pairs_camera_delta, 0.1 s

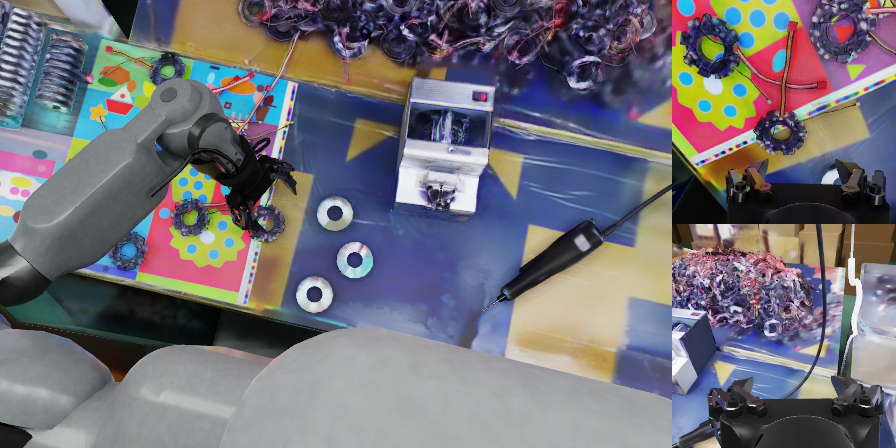R 505 84 863, -9 -70 71, 99 -11 2, 89. L -92 -21 1104, 30 38 88, 61 -78 13, 76. Camera 1133, 0 -18 -98

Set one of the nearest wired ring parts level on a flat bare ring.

L: position x=-12 y=+4 z=-1 rotation rx=+1.4 ry=-1.7 rz=+2.3 grip=+1
